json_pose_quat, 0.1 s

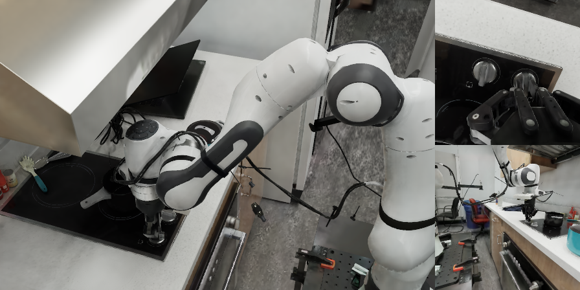R 578 36 217, 0 0 -100, -26 97 0, 20. Camera 195 696 1176, 24 -71 -66, -95 -31 0
{"arm": {"position": [0.578, 0.036, 0.217], "rotation": [0.001, -0.130, 0.992, 0.000], "gripper": 0.020}}

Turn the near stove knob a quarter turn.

{"arm": {"position": [0.580, 0.034, 0.216], "rotation": [-0.002, -0.391, 0.921, 0.001], "gripper": 0.000}}
